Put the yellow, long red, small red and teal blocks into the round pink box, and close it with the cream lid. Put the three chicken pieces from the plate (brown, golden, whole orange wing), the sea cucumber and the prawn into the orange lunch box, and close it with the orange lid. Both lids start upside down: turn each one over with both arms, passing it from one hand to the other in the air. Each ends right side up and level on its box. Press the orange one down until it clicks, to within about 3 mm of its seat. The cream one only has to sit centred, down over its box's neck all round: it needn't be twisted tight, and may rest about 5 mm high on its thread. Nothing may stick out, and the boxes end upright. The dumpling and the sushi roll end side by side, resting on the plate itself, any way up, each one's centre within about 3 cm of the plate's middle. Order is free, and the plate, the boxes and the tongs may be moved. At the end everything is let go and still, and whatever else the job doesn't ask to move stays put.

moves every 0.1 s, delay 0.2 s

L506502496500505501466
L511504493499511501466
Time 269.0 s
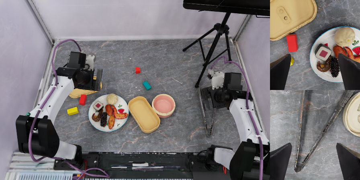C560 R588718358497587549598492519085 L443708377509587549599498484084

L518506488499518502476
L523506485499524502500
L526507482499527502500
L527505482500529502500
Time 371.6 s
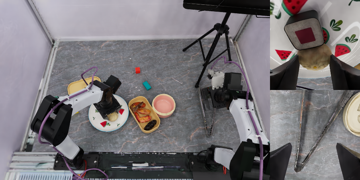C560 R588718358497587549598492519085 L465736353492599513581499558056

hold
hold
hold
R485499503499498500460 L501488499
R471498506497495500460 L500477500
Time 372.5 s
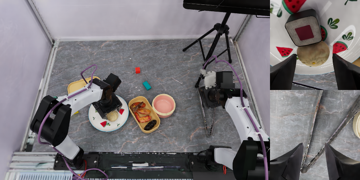C560 R580718359493588547596494527038 L466733354492599513581499559064

R457492512496495500500 L486457495501506499500
R459493511496496500500 L480459494501508499500
R461492510496497500500 L476464492501510499500
R460492510496496500500 L473465492502512498500
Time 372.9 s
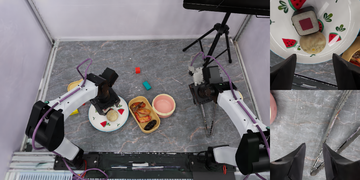C560 R569716363489589543594495534033 L464723355494599516582496557064

R462493510496497500500 L475467492503514498500
R465494509496497499500 L477470493503514498500
R473495506496498499500 L483475494502513498500
R480498504497499499500 L491483495501510499500
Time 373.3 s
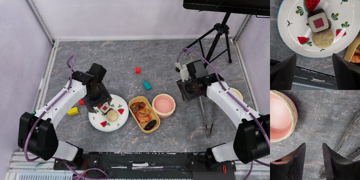C560 R555715367485591539591497542033 L455714354497598518586493551064

R484501503497499499500 L497489495500507499500
R485502503498499499500 L501492496500505499500
R486502503498498499500 L502492498501503499500
R488501503 L502492499
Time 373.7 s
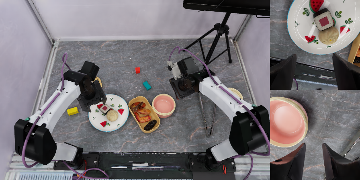C560 R548715368483592535589499545033 L451711353499598519589493544064

R489500504499499499500 L502492499
R489500504 L502493499
R488500504499499499500 L501494500
R489500503 L501497500
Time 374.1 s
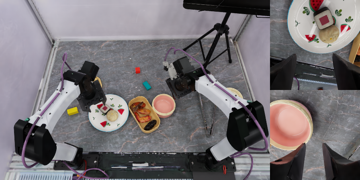C560 R545716369483593534588499547033 L452710352499598519590492543064

R492499503
R496498502
R498498502
R498497502
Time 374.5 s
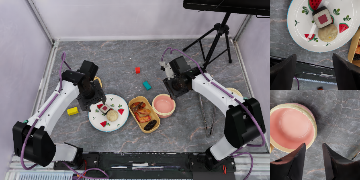C560 R543717369482593533588500548033 L452708352500598520590491543064

R498497502
R498497502
R498498501
hold
hold
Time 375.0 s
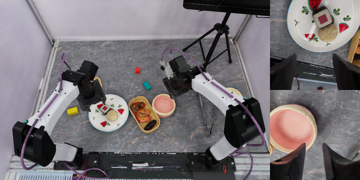C560 R542716370483593533588499548033 L452708352500598520590491543064

hold
hold
hold
hold
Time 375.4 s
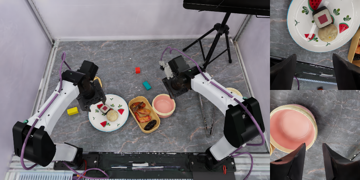C560 R542716370484593533588499547033 L452708352500598520590491543064

R502508501
R504516501
R504524501
R504530500
R504527500
R502522501
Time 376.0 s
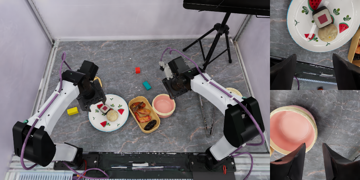C560 R542719370484593533588499547033 L452708352500598520590491543064

R502518502
R502515501
R504513500
R504511499
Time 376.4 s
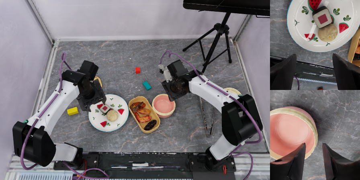C560 R542724370484593533588499547033 L452708352500598520590491543064

R504509499499499500468
R504509497499499500468
R504509497499499499480
R504508496
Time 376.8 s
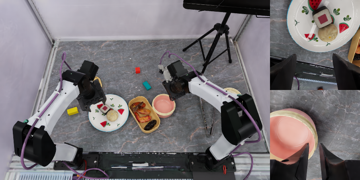C560 R542724371483593534588499547011 L452709352500598520590491543064

R504508496
R504508496
R504508495
R504508495
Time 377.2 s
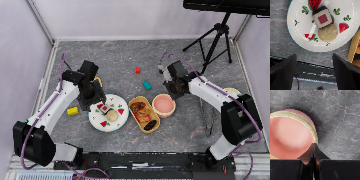C560 R542725371483592534588498548000 L452709352500598520590491543064

R506508497
R508508498
R510507499
R511507500
R512507500497500499500
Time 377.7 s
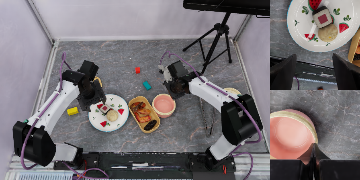C560 R542725372483592535588498548000 L452709352500598520590491543064

R512507499497499499500
R510506498497499499500
R507506497497499499500
R504505497
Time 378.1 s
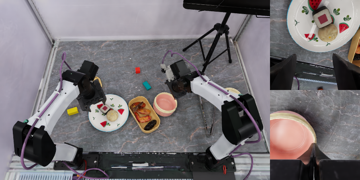C560 R544725372483592535588499547000 L452709352500598520590491543064

R502504496
R502504496
R503504496
R503504497
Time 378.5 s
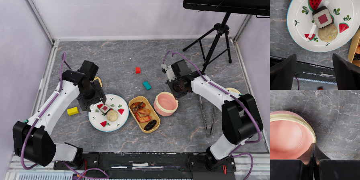C560 R545725373483592535588498548000 L452709352500598520590491543064

R502504496
R501503496
R500503495
R500503496
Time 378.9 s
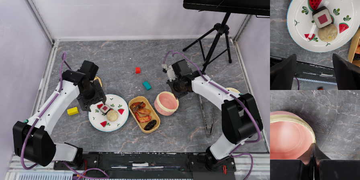C560 R546726373483592534588498548000 L452709352500598520590491543064

R500502496
R500502496
R500502496
R500502496
R501502496
R501502496
R500501497
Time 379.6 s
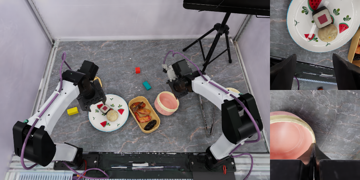C560 R547726373484593534588498547000 L452709352500598520590491543064

R500498501
R498491509505501501500
R497489512507501501500
R497489512507500501500
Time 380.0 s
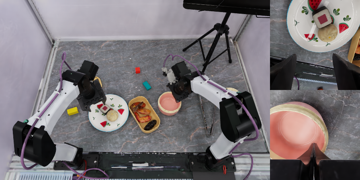C560 R547729369485595527588501548000 L452709352500598520590491543064

R496478511507501501500 L505503498500506500460
R495466510506501501500 L510505497501512501460
R498455507506502502500 L515508495501520501460
R501449504506503502500 L516512494501524502474
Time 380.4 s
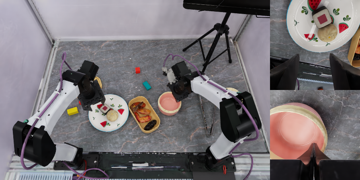C560 R547728370485595528588500548000 L453709352500598521591491541040

R515453495505507501500 L514513493501524502479
R527460488504511500500 L514512494501523502493
R534467487504514500500 L512510495501521502500
R540470487504516500500 L512509496501520501500
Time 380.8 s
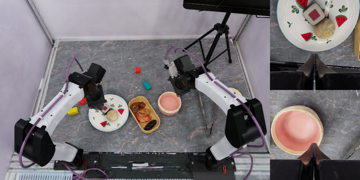C560 R547716371483592535589499546000 L458711351503598522597492522000

R542475485504517500500 L511510496501520501500
R543480482503518500500 L511510496501520501500
R531490484501513499500 L514511495501523501500
R518497489499508499500 L516512494501525502500
